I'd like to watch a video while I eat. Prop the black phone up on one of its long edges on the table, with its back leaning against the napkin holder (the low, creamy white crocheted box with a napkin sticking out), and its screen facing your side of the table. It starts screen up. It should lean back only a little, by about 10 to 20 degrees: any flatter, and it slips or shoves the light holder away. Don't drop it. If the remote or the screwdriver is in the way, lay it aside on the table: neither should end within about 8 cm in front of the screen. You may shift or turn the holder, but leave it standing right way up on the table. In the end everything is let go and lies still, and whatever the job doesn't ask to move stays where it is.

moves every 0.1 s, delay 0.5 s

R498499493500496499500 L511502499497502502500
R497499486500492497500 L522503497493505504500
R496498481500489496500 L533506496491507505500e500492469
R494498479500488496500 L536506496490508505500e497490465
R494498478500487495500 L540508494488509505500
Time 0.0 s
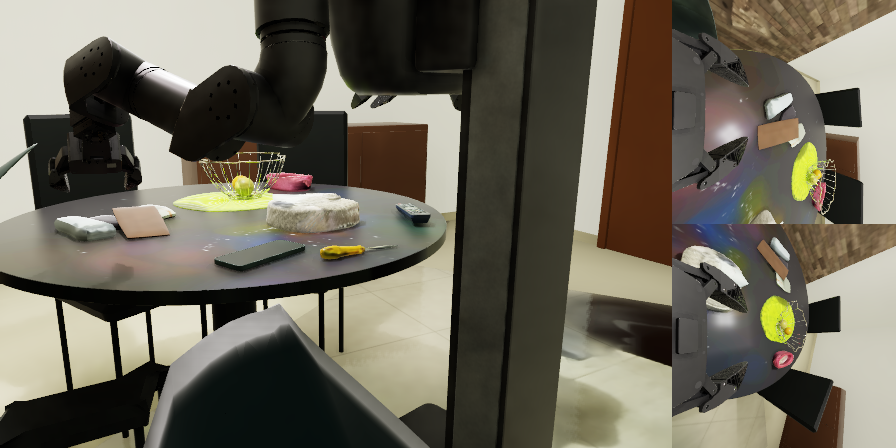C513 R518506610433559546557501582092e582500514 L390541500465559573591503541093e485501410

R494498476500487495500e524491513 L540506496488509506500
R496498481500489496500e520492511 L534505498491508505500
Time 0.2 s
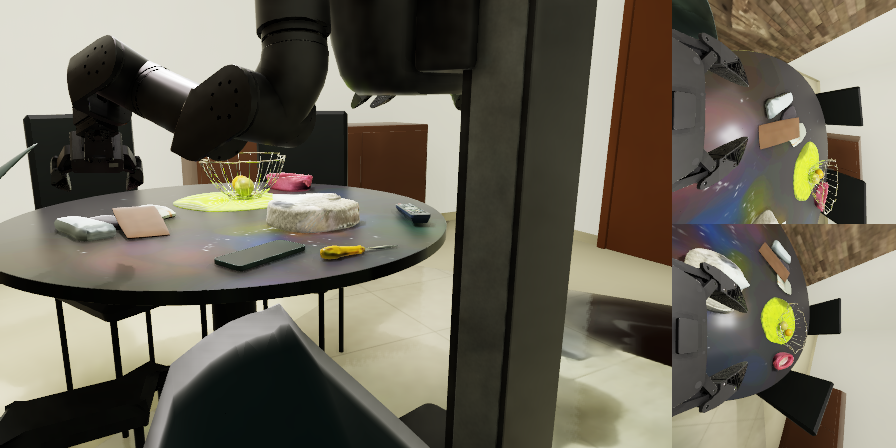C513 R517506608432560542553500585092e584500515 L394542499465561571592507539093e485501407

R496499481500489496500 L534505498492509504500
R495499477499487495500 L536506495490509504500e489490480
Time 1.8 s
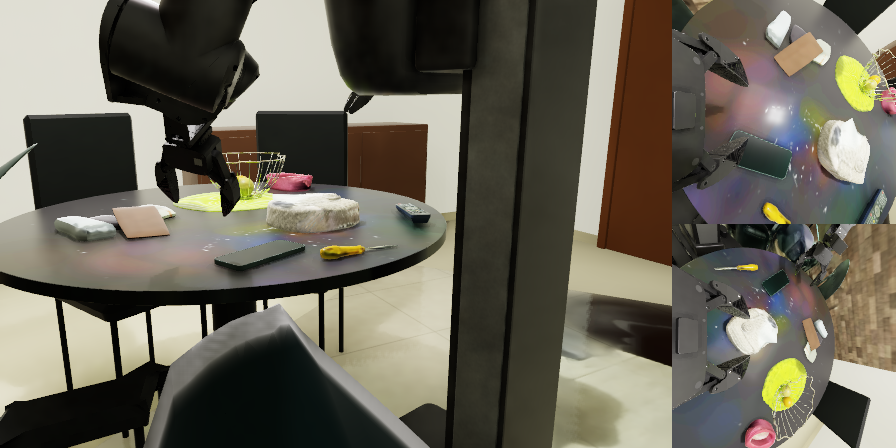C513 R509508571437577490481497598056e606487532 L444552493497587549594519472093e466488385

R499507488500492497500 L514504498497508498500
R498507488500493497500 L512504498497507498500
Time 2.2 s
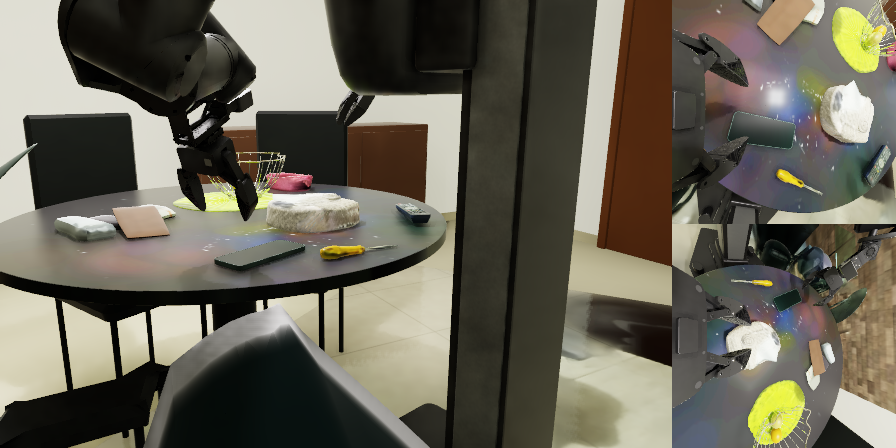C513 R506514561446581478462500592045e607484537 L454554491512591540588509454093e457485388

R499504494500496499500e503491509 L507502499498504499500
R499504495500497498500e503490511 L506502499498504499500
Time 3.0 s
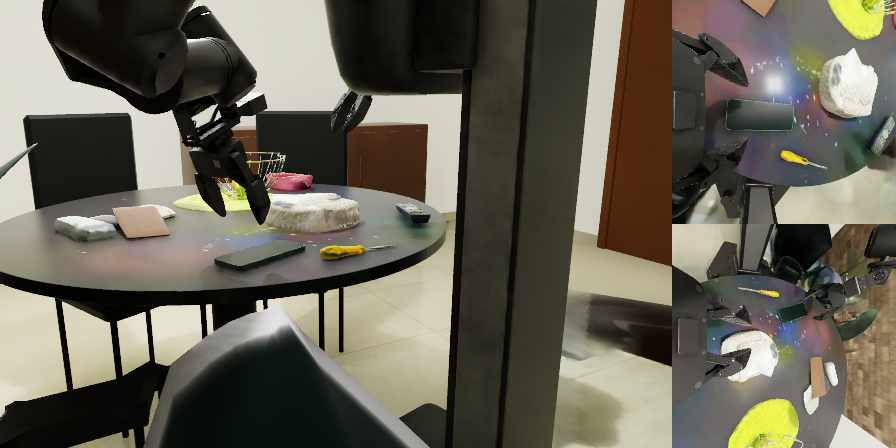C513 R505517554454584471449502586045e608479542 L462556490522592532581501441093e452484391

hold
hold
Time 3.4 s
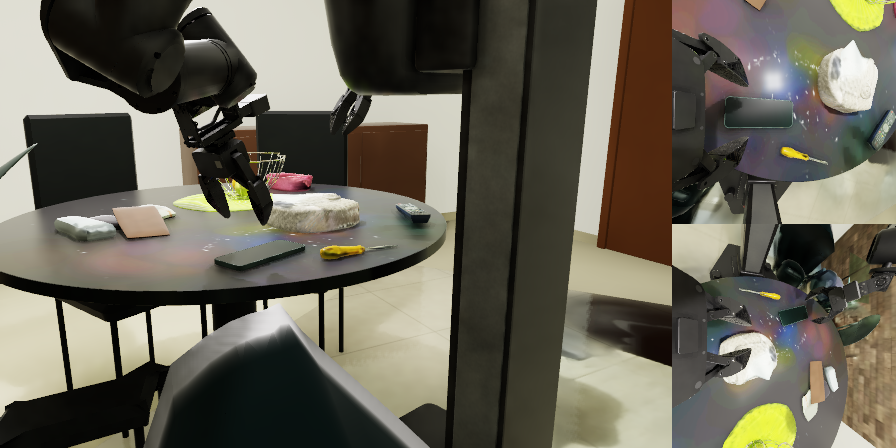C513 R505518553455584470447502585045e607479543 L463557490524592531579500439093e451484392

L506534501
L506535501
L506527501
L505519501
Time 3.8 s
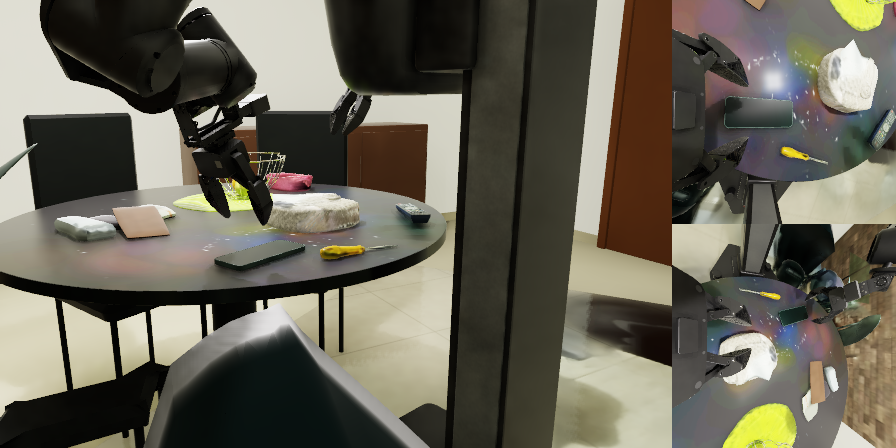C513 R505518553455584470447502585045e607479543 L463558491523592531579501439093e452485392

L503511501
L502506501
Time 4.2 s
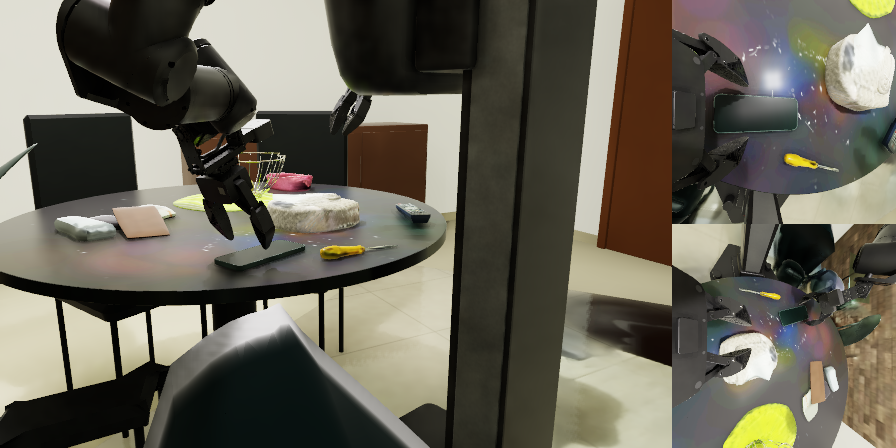C513 R505518553455584470447502585045e607479543 L464571491524592530578500437093e455487393

L500500501500500500477
L500500501500500500489
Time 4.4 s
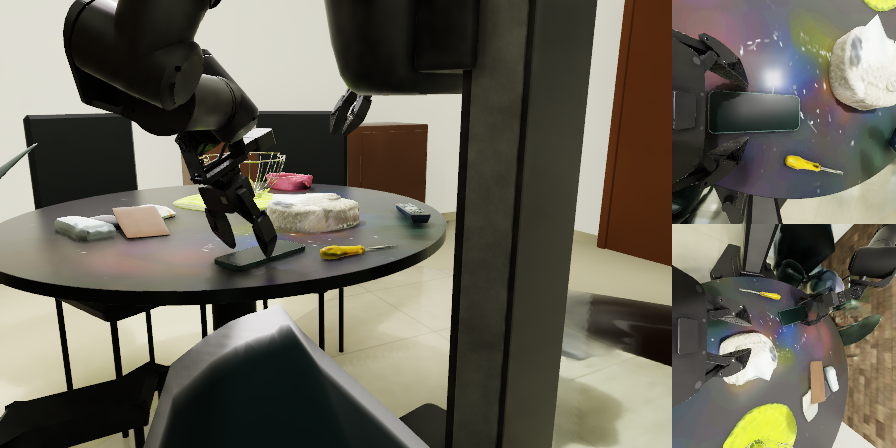C513 R505518553455584470447502585045e607479543 L465573491524592530578500437093e456488394

L500500501501500500488
L500500501501500500488
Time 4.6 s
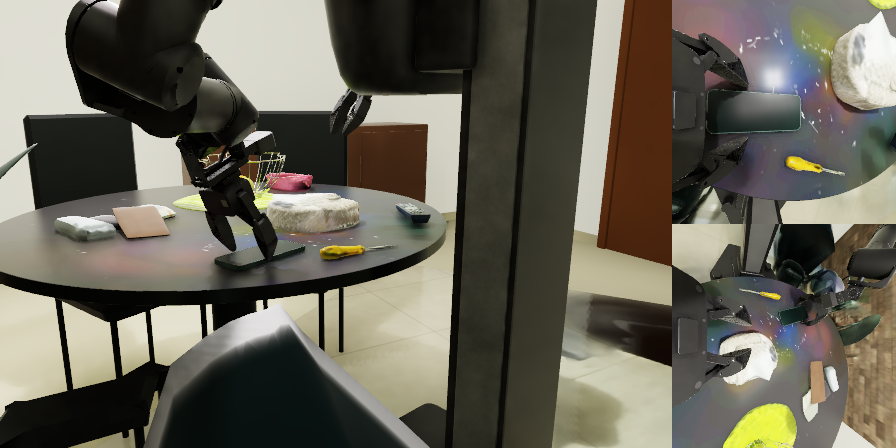C513 R505518553455584470447502585045e607479543 L465574491524592530578500437089e456488394

L501488500
L500477499
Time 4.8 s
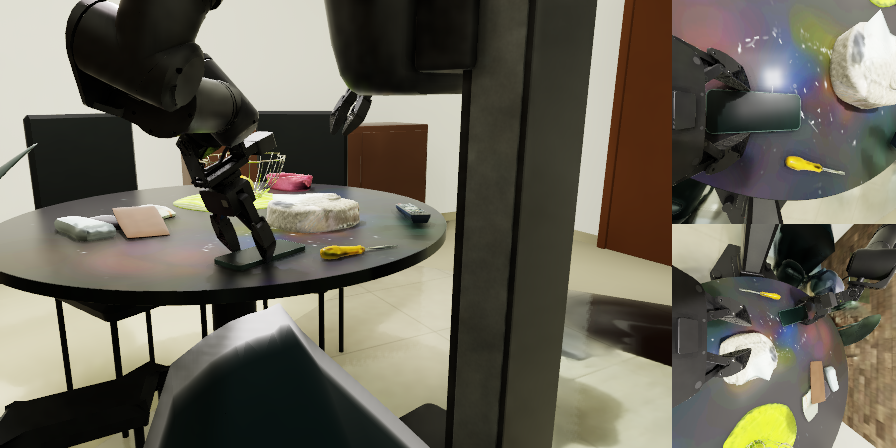C513 R505518553455584470447502585045e607479543 L465574492525592529578500437078e456488394

L500465502
L499461502
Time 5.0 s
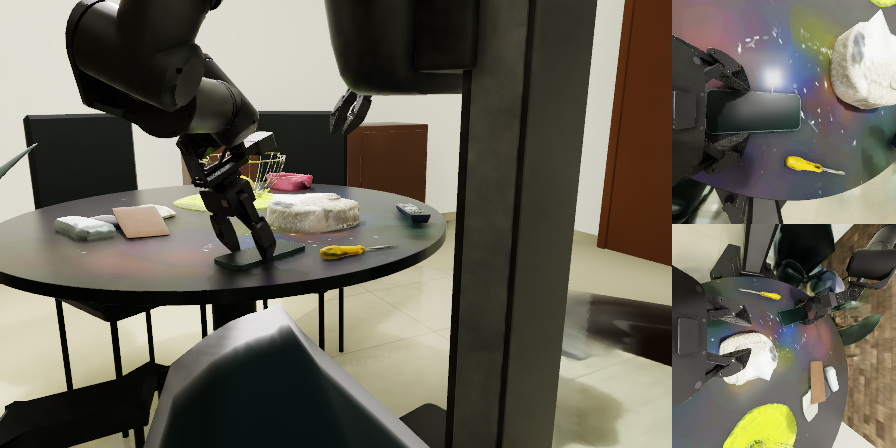C513 R505518553455584470447502585045e607479543 L465574492524592530577500437078e456488394

L499474504
L498490504
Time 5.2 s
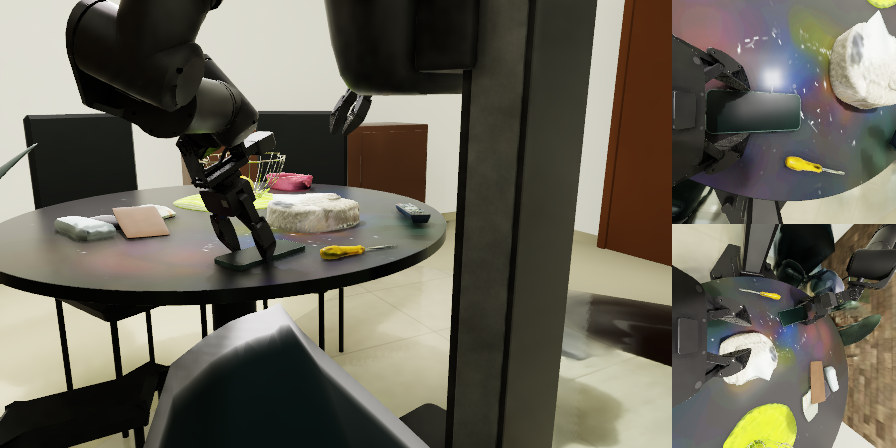C513 R505518553455584470447502585045e607479543 L465573491525592529578499437078e455488394

L498498501
L499498501
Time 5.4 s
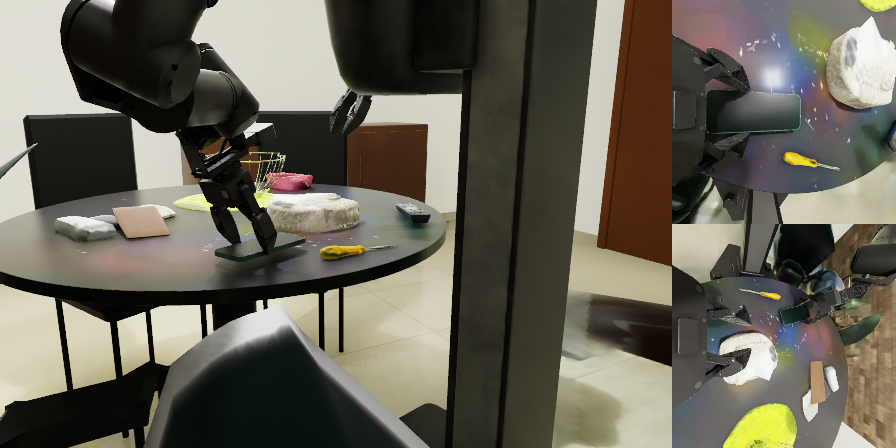C513 R505518553455584470447502585045e607479543 L466567491525592529578499437078e454487393

L499498501
hold
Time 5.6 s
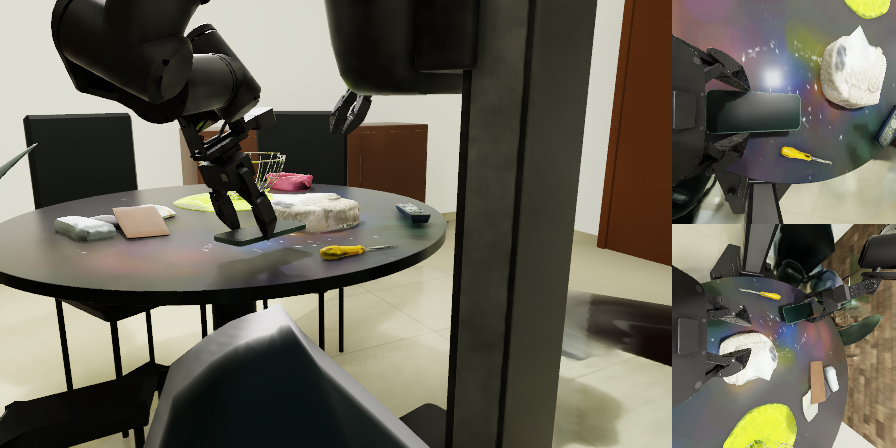C513 R505518553455584470447502585045e607479543 L466560491525592530578500437078e453486393

hold
hold
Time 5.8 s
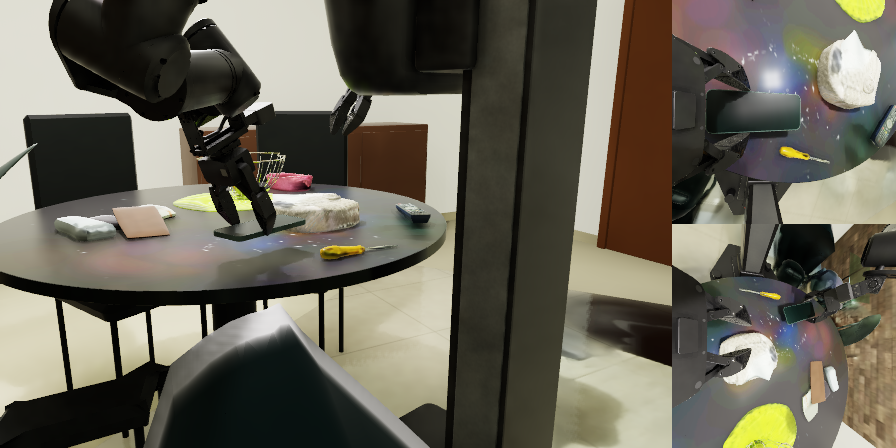C513 R505518553455584470447502585045e607479543 L465560491525592530578500437078e452486393

hold
L502498507503501503490
L504496513507502506490
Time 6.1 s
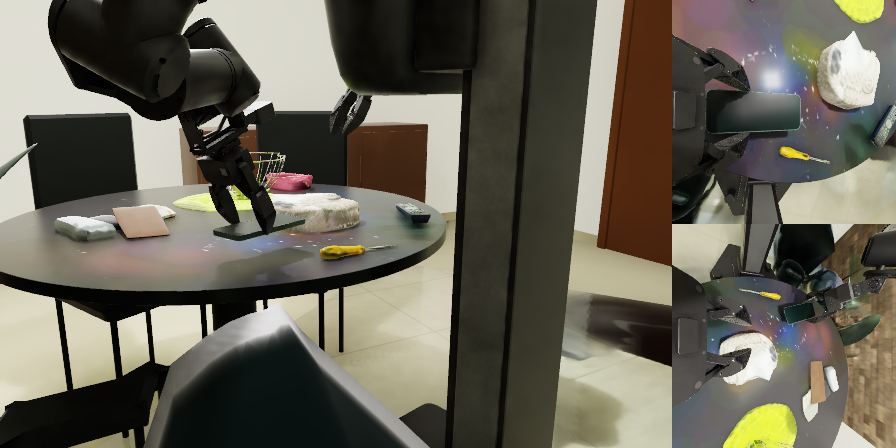C513 R505518553455584470447502585045e607479543 L465560492524592530578500437078e452486393

L509494519510503508490
L512495519511503509490
L514494522513504510490
Re502494505 L515494522513505511490
Re502494505 L515493522513505511490
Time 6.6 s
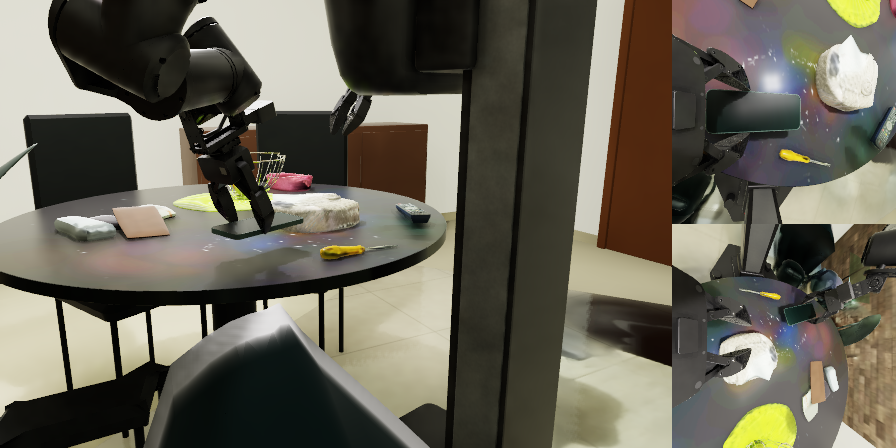C513 R505518553455584470447502585045e607479543 L464559495520592535577507436078e453486393

L516493523513504511490
L515494523513504511490
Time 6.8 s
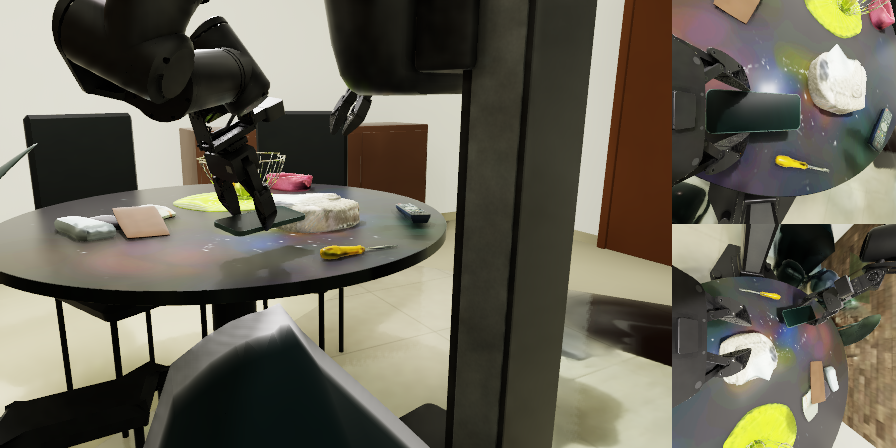C513 R505518553455584470447502585045e607479543 L465557499513590542575519436078e455486392

L516495522513505511490
L516495521513504511490
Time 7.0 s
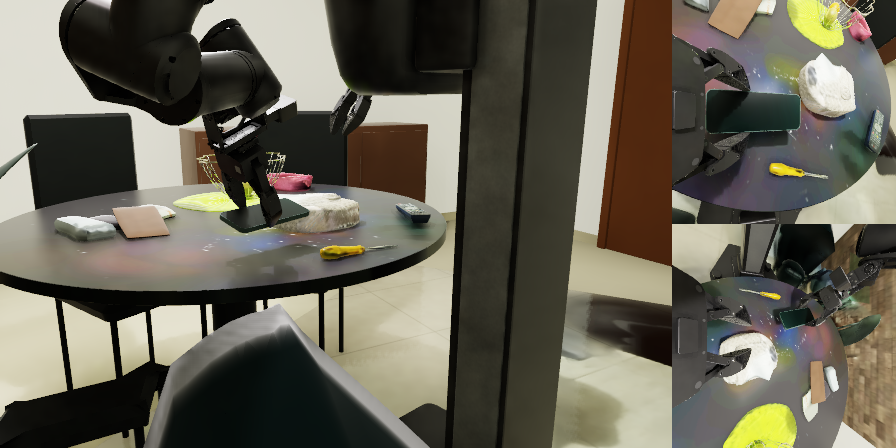C513 R505518553455584470447502585045e608478543 L467555504507586551570532436078e457487391

L517495521513504511490
L519495520513505511490
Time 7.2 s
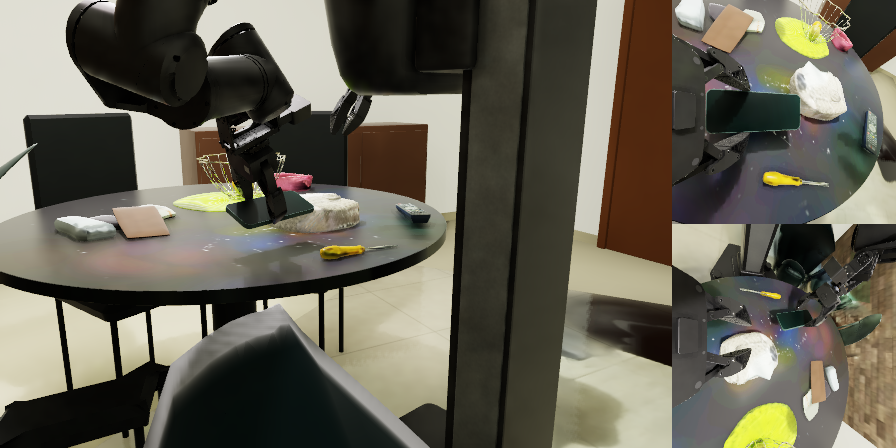C513 R505518553455584470447502585045e608478544 L468553510501581559565545439078e459488391

L519495519513504511490
R500500500499500499500 L520495519513504511490
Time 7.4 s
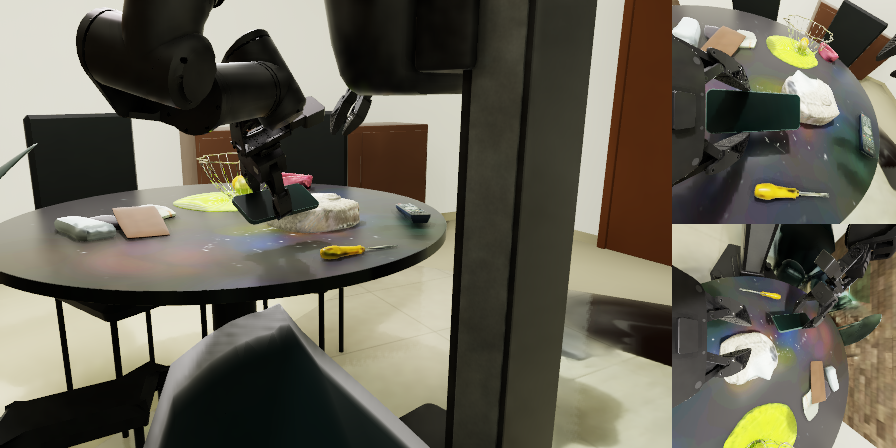C513 R505518553455584470447502585045e608478544 L470551515496574567559556442078e461489391

R501501500 L522495520513504511490
R502506499496500497500 L520494520513504512490
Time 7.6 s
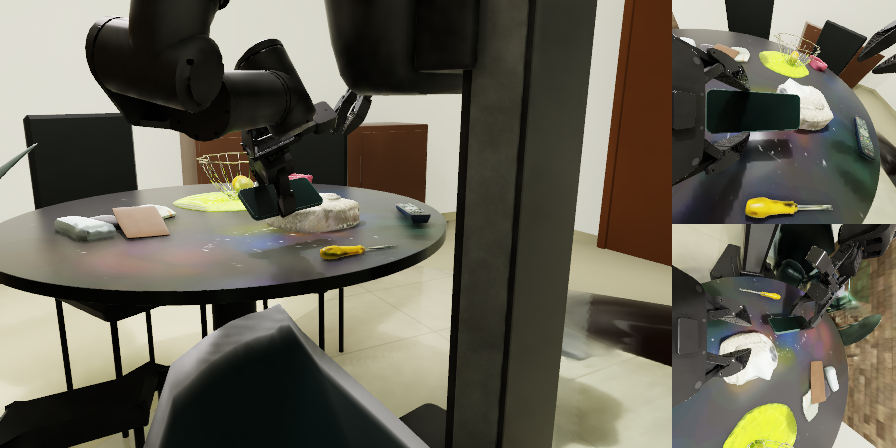C513 R505518553455584470447502585045e608478544 L473549520491566574552567447078e463490392

R503511496493500495500 L520493520514505512490
R500517493491500494500 L519494519513504511490
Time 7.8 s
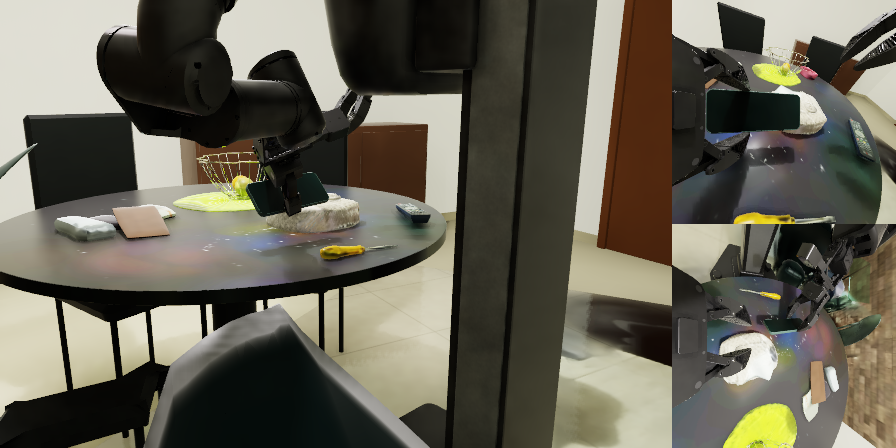C513 R505518553455584470447502585045e608477544 L476547524488557581544576453078e465492393

R498521491491500494500e488500507 L518495518512504511490
R496521490494500495500e490501505 L515495515509503508490
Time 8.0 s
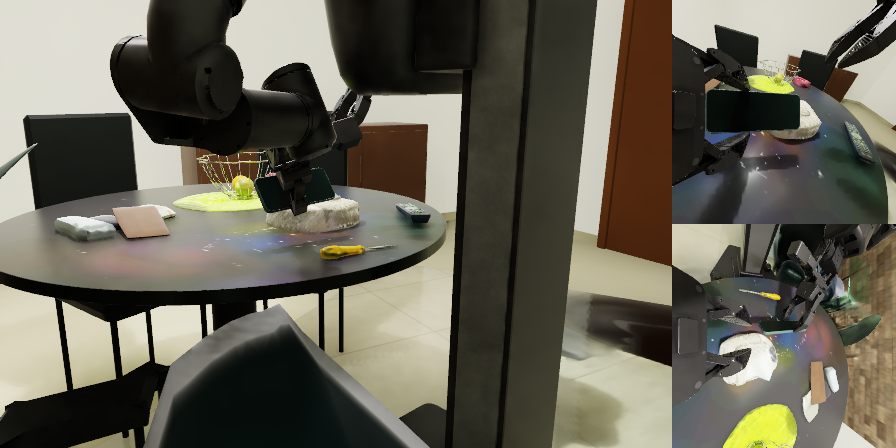C513 R505518553456584469447503585045e607477544 L479546528486548587536584459078e467493394

R496518493497500497500 L510498510506502505490
R496514493498500498500 L507497507505501504490
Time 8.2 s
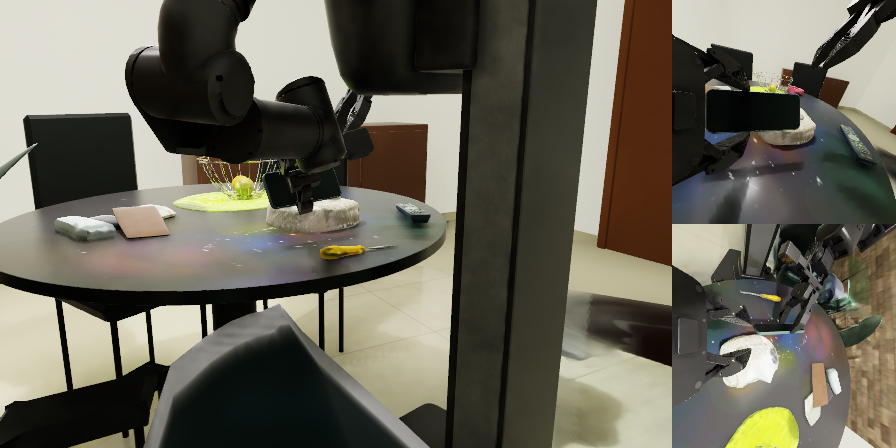C513 R506520552459584465447509584045e606478545 L483544533485537592527591468078e470495397

R497511496 L506498506503501503490
R497509497 L504499503
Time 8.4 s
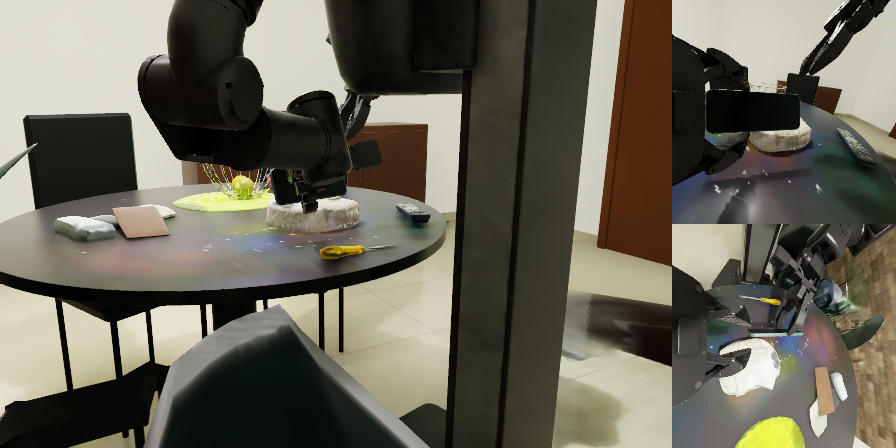C513 R505524550462583460447516583045e604478546 L486542536484528595518595475078e472496399

R497507497 L502498501
R497507496 L502499501
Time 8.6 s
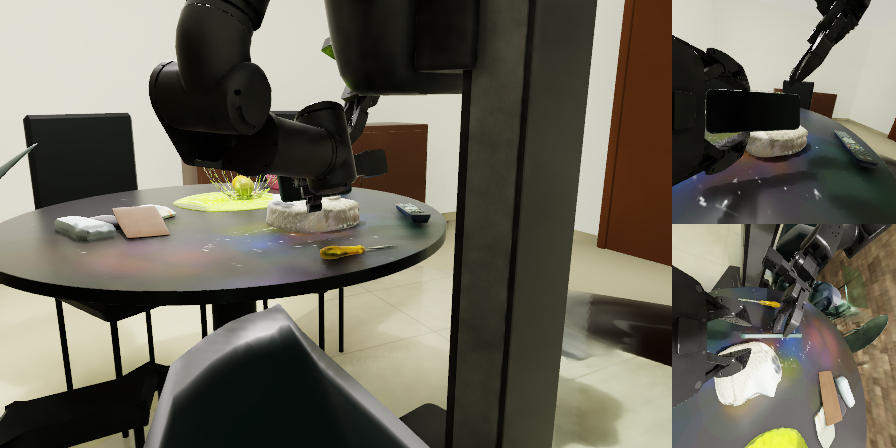C513 R504528548464583458448519583045e603478546 L488542538485523596515597479078e473498401

R498507497 L502499501
R498507497 L502499500
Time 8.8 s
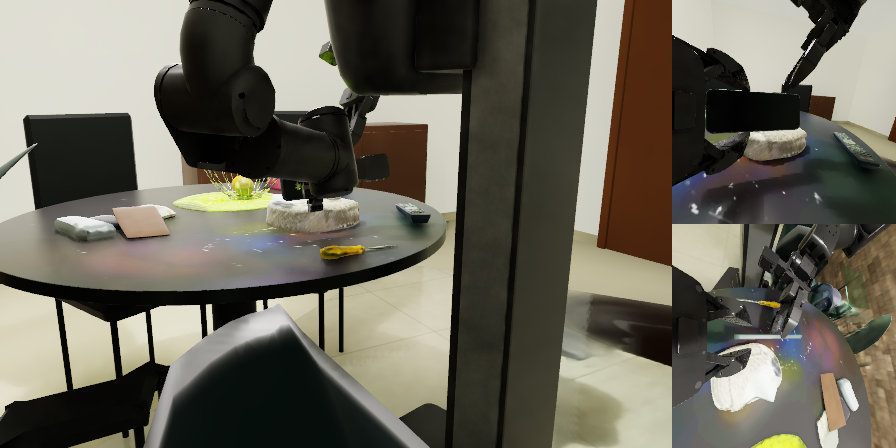C513 R504530547464583457448520583045e602479546 L489542539485521597512597481078e474498402

R498506497 L502498500
R499505497 L502499500
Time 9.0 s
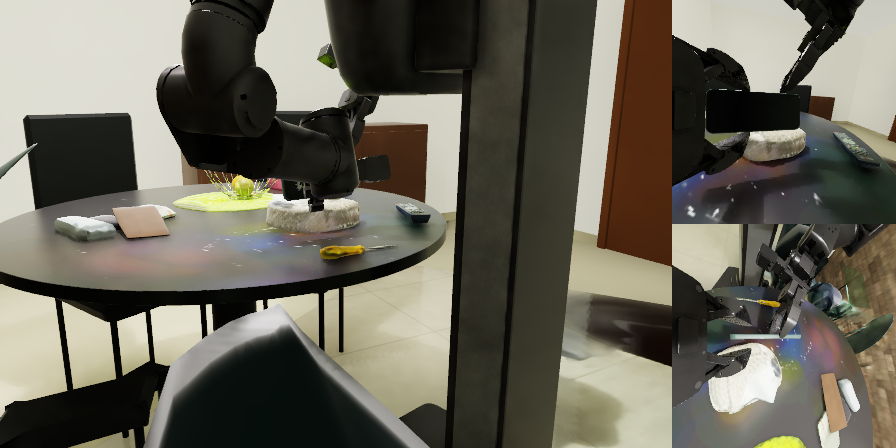C513 R503531547464583457448520583045e601480546 L489542540485520597512598481078e474498403

R500503499
hold
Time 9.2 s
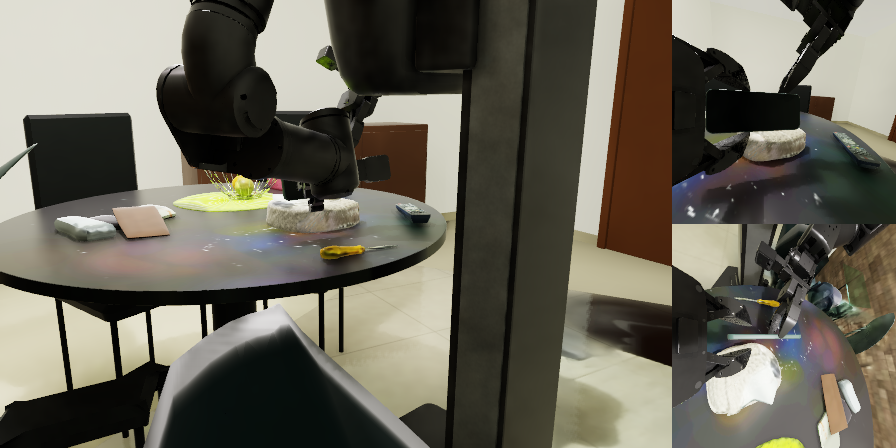C513 R502533546464583457448520583045e601480545 L489542540485520597512598481078e474498403

hold
hold
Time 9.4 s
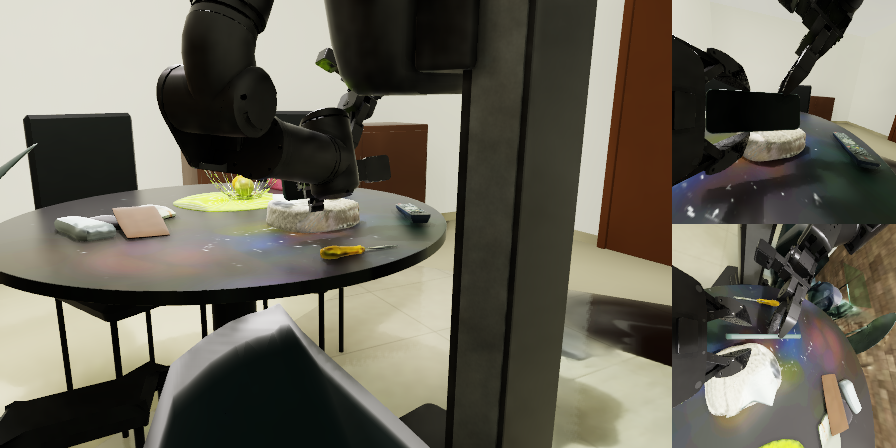C513 R502534546464583457448520583045e601481545 L489541540485520597512598482078e474498403

hold
hold
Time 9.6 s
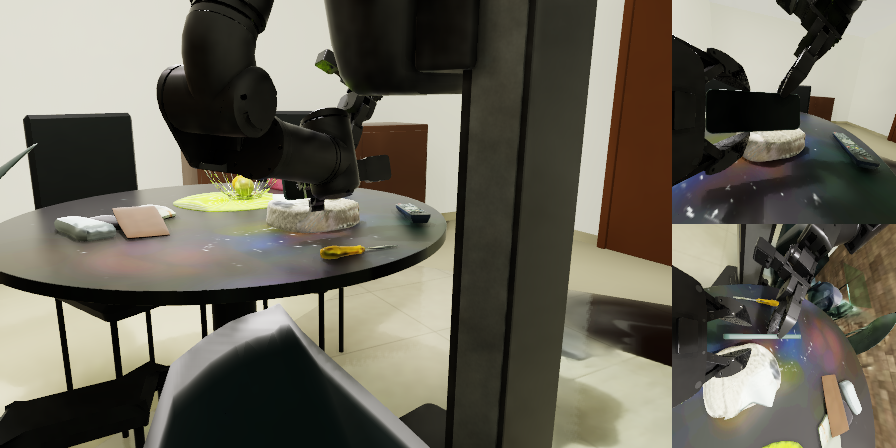C513 R502534545464583457448520583045e600481545 L489541540485520597512598482078e474498403

hold
R500500500499500500460
R500500500499500500460
R499500500500500500464
R499499500500500500483
R499499501500501500490
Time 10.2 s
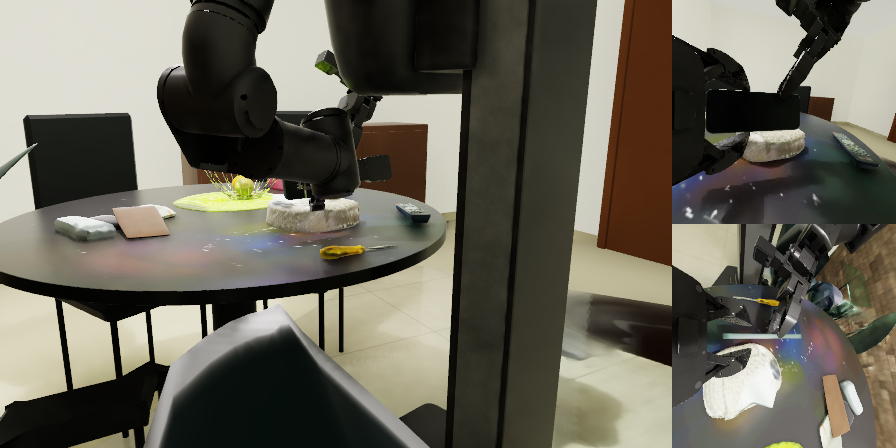C513 R502534545465583457448520583045e600481544 L489541540485520597512598482078e474498403

R499499501500501500490
R499499501500500500490
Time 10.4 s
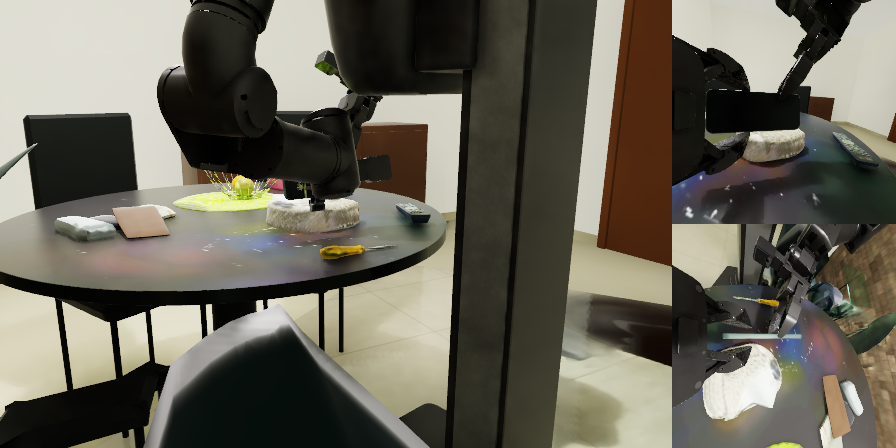C513 R502535545465583457448521583016e600481544 L489541540485520597512598482078e474498403

R499500501 L500500500500500500516
R500500501 L501500500500500500516
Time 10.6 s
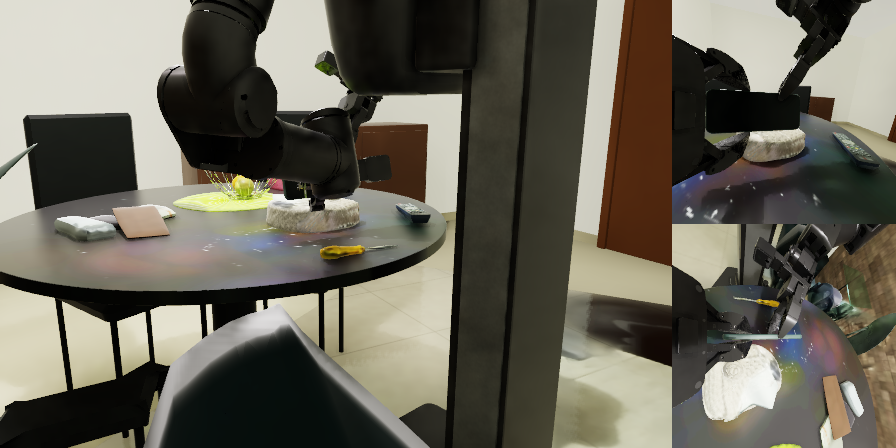C513 R502535545465583456448521583010e600481545 L489541540485520597512598482078e474498403

L500501500500500500514
L499501500500500500507
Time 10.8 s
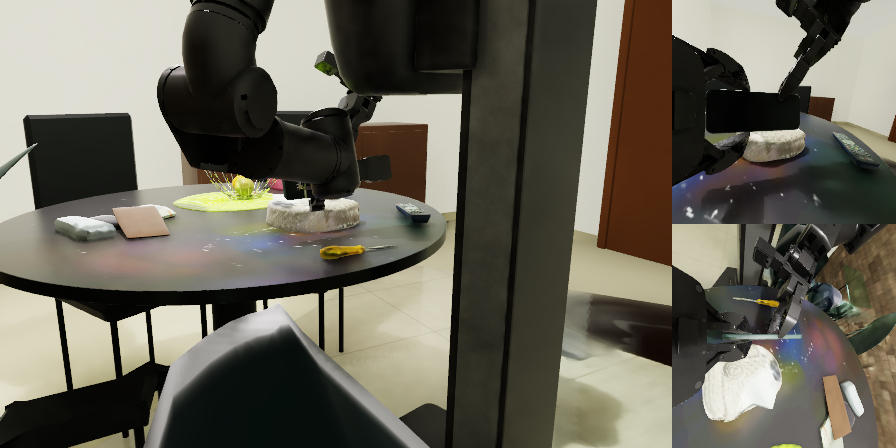C513 R502535545465583456448522583010e600481545 L489541540485520597512598482078e474498403

hold
hold
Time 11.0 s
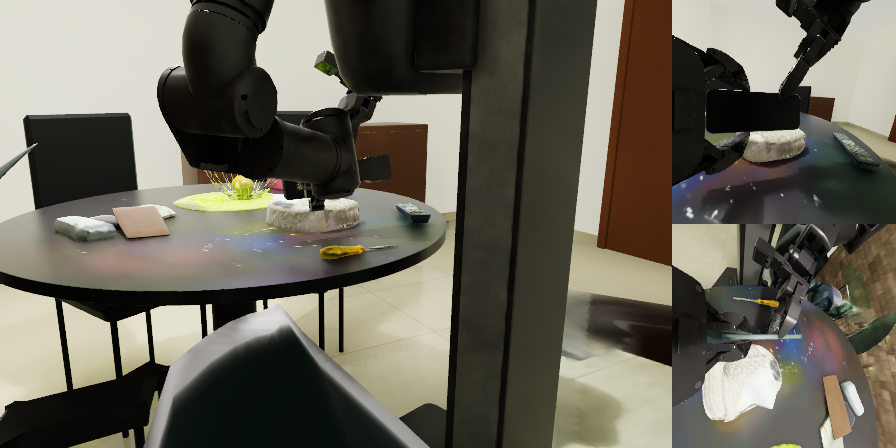C513 R502534545465583457448521583010e600481545 L489541540485520597512598482079e474498403

hold
hold
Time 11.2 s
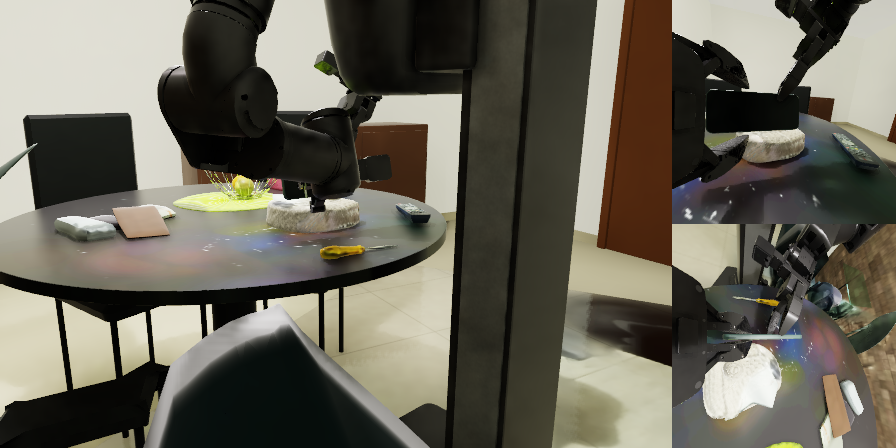C513 R502534546465583457448521583010e600481545 L489541540485519597512598482092e474498403

L500498489
L502496478
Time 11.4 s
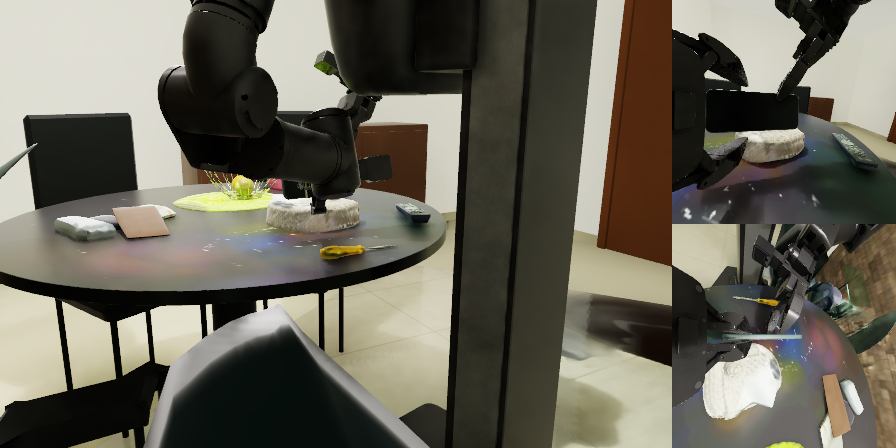C513 R502534546465583457448521583010e600481545 L489541540485519597512598482093e474498403

R505502502500498500490 L503495469
R510504504500496500490 L503493465
R521510509499493499490 L500493467
R528515512499490499490 L498494470
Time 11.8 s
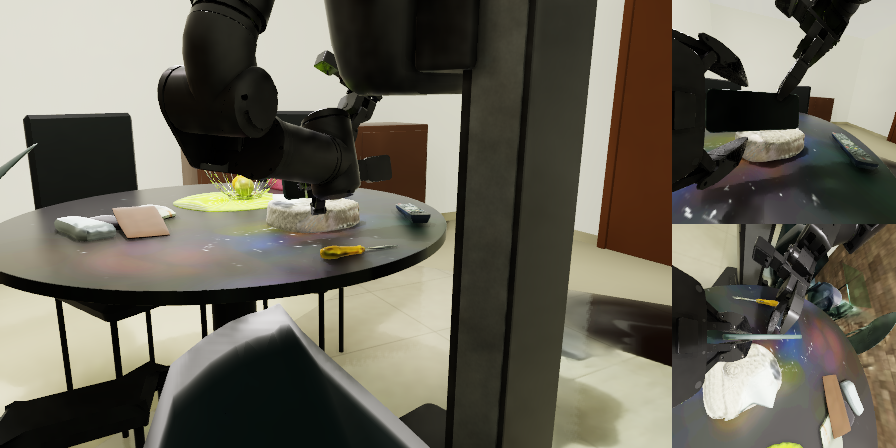C513 R502534545465583457448521583010e600481545 L489541539485519597512598482093e474498401

R522514511499493498490 L498496481
R514520510499495499490 L497496483
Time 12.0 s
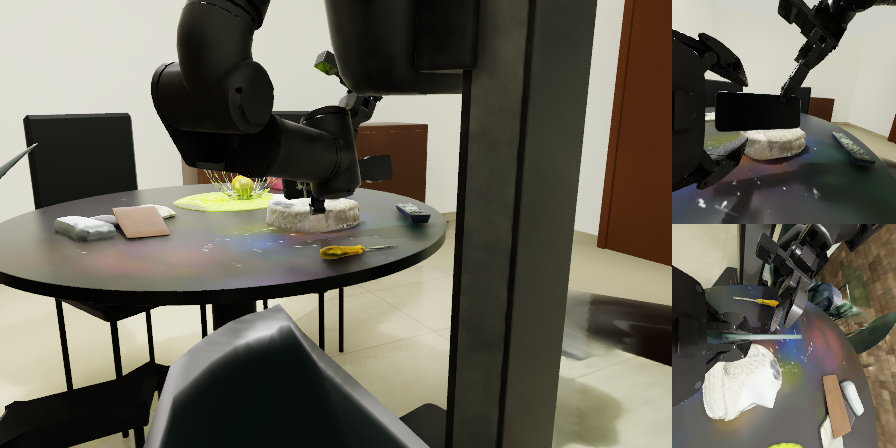C513 R502535545465583456447521582010e601481545 L489540533485519597511598483093e473496397

R510525510500495500490 L496494482
R509523509500497499490 L496497484
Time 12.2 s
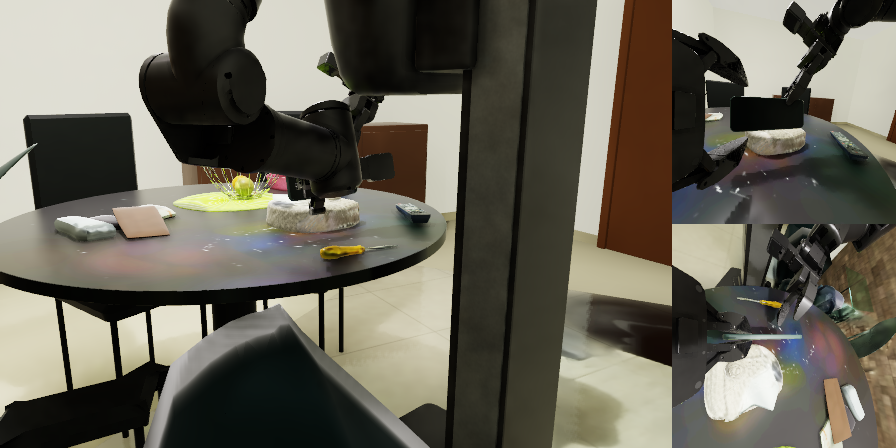C513 R506536546468582453442522579010e603479545 L489538526485519597512598482093e471493392

R501519506 L497498489
R495517506 L497497492
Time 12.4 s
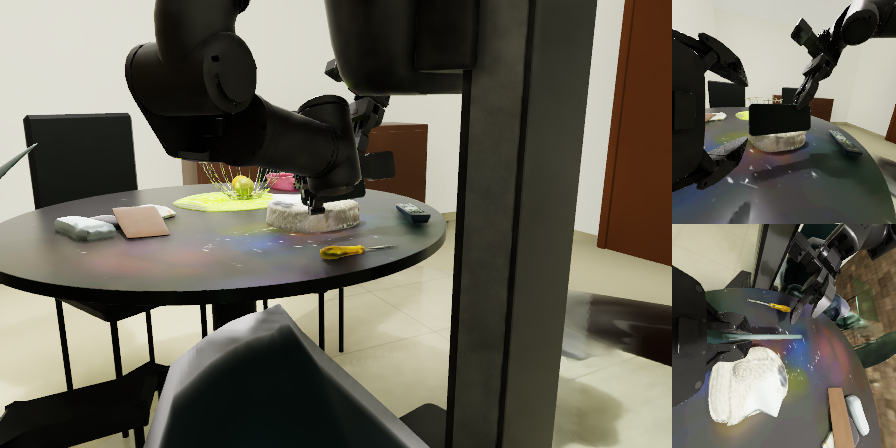C513 R511539549472583451438523575010e605478546 L489538522485520597511598482093e470491388

R494516506e490501504 L498498493
R496512505e493500504 L498498495
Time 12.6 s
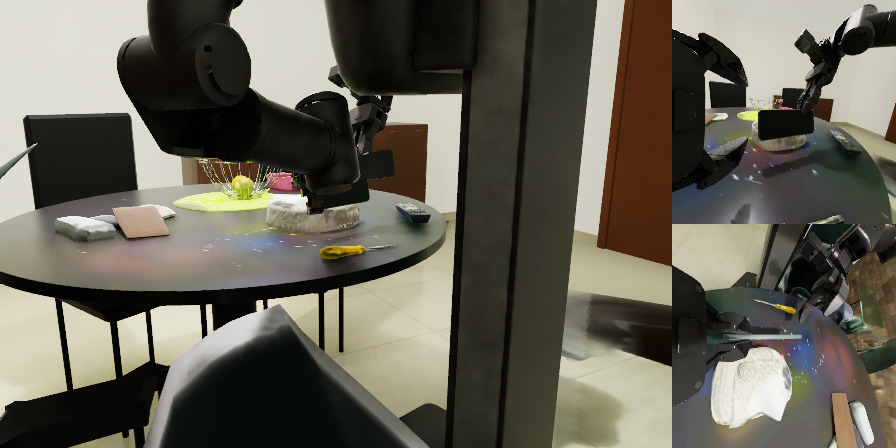C513 R513544551473582450435523572010e605478546 L488536518485519597511598482093e469489386

R496508505 L498498495
R495506505 L498498494
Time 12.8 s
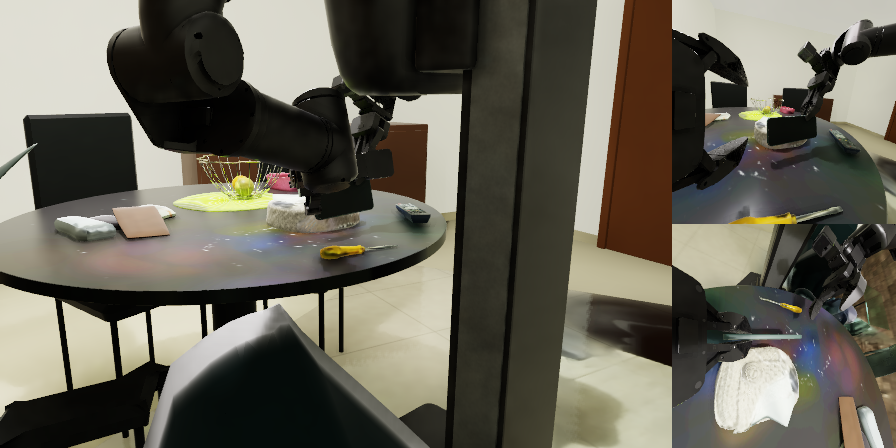C513 R514548552475582450434523571010e604478546 L487536516485519597511598482093e468488384

R494505505 L498499494
R496504504 L499499496
